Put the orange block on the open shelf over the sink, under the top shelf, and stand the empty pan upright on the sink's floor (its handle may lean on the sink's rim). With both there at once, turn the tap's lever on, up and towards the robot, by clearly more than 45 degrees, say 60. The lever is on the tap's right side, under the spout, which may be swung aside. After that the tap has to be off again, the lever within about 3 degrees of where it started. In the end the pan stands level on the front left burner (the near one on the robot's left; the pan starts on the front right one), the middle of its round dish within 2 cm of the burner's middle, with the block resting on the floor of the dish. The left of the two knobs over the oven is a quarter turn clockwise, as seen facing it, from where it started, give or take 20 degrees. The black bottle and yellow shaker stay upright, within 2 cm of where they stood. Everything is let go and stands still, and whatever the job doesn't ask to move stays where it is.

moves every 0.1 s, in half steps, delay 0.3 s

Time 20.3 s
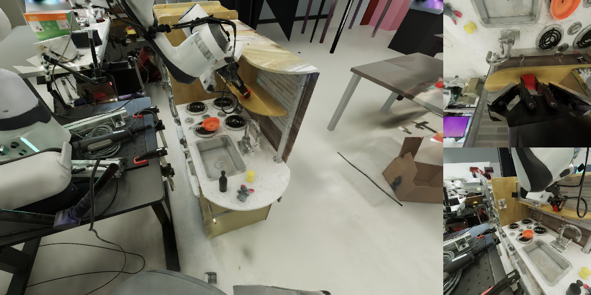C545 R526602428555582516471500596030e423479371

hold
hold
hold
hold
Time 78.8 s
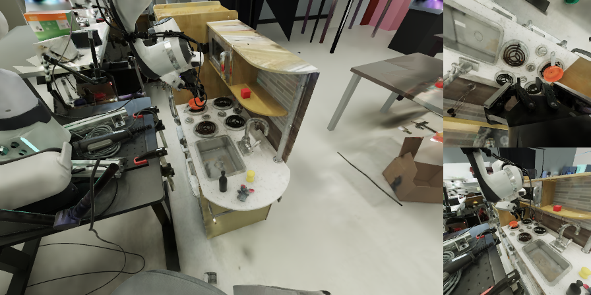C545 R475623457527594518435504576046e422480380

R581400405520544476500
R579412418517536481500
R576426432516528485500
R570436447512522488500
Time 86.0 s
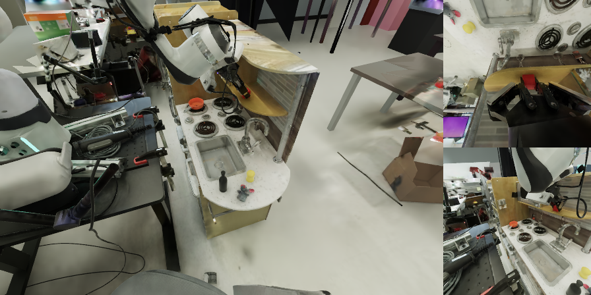C545 R526602428555582517471500596030e424480369

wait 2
R479486495
R459472495
R430472494
R406472494
R393476492
R389486501
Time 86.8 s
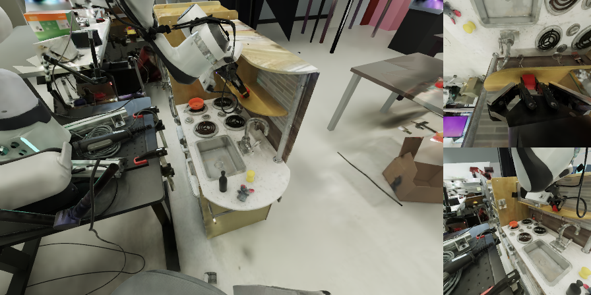C545 R524601428555582517470500595030e423479369

R390494509500502502490
R393502516500500500490
R406514532500498500490
R420524544500496500490
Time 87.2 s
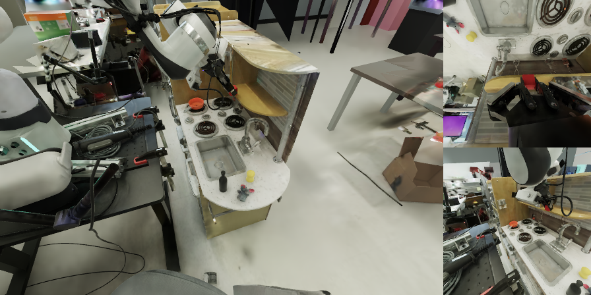C545 R511600430554582518468500595030e418473369

R432532554500494502490
R440540563500492502490
R445548568502490502490
R448556574503490504490
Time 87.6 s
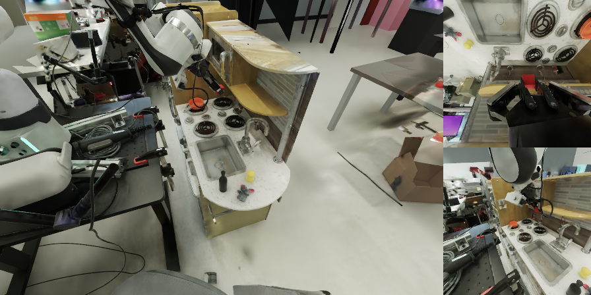C545 R499602435554582520465501594030e415470370

R448562578503490504490
R451564579503488504490
R453564581503488504490
R458564584503488504490
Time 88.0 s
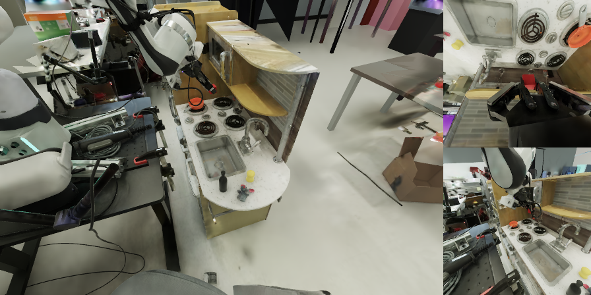C545 R491607445554581523459502591030e417472372

R460562586505488503490
R460564586505488503490
R458564586505488505490
R458566586503488506490
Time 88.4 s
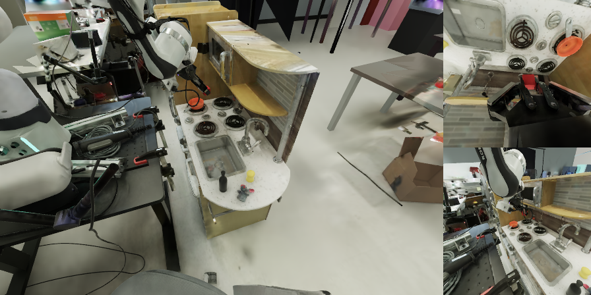C545 R483614455552582526452502588030e421477375

R458568586503488506490
R458568586503486504490
R456568587501486504490
R456570585501484504490
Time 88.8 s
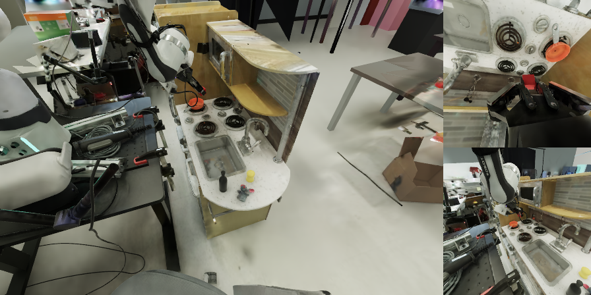C545 R477621467549582530447501585030e425484379

R456572585501484504490
R456572585500484502490
R458574584498484502490
R466586577499488504490
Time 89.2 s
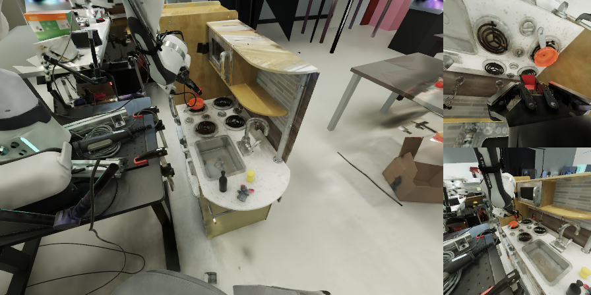C545 R471628478547581534441501581030e428491385

R477594569499490504490
R485598557499492504490
R491584540499494504490
R495580529
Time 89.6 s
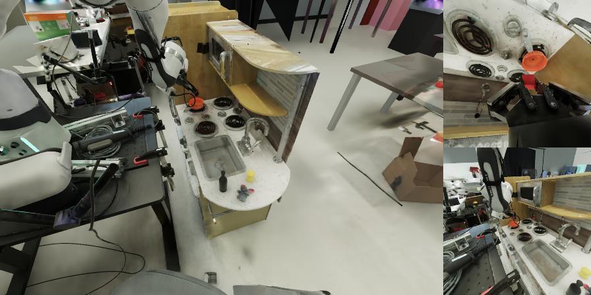C545 R465636489545581537436501577030e430500390

R498572523
R499566518
R497560517
R494550513
